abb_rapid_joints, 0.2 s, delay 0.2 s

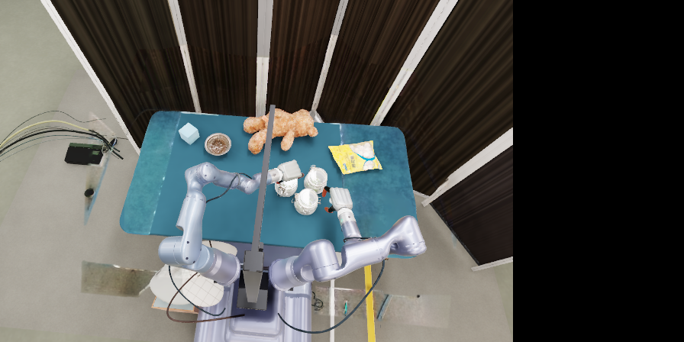R joints 23 -58 3 -121 -63 66 -30, 330 -290 140, 6 57 -82, 96 21 21, 45, tips -44 89 122, -57 126 139, -55 70 80, -68 75 69, -80 72 53. L joints -92 -93 -11 -71 34 25 50, 436 -126 108, -1 2 -100, 35 -94 -2, 88, tips 14 71 135, 30 152 141, 27 75 86, 41 74 67, 63 71 73. Camera -177 -11 1370, 46 2 -89, 8 -100 1
T_ROB_R: MoveAbsJ [22.7,-58.0,3.4,-121.5,-62.9,65.5,-30.1], vmax, fine, tool0;
T_ROB_R: g_MoveTo 45.1;
T_ROB_R: Set_thumb [-43.7,89.1,121.8];
T_ROB_R: Set_index [-57.4,126.1,138.6];
T_ROB_R: Set_middle [-55.0,70.0,80.4];
T_ROB_R: Set_ring [-67.8,74.9,68.6];
T_ROB_R: Set_little [-79.8,72.0,53.1];
T_ROB_L: MoveAbsJ [-92.4,-93.4,-11.4,-71.5,34.3,24.7,50.1], vmax, fine, tool0;
T_ROB_L: g_MoveTo 87.9;
T_ROB_L: Set_thumb [13.6,70.9,135.0];
T_ROB_L: Set_index [29.8,151.6,140.6];
T_ROB_L: Set_middle [27.1,74.6,86.3];
T_ROB_L: Set_ring [40.6,74.2,66.8];
T_ROB_L: Set_little [63.1,70.7,73.3];

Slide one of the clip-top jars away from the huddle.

T_ROB_R: g_MoveTo 44.1;
T_ROB_L: MoveAbsJ [-100.3,-92.3,-4.9,-87.6,4.0,52.0,58.6], vmax, fine, tool0;
T_ROB_L: g_MoveTo 65.4;
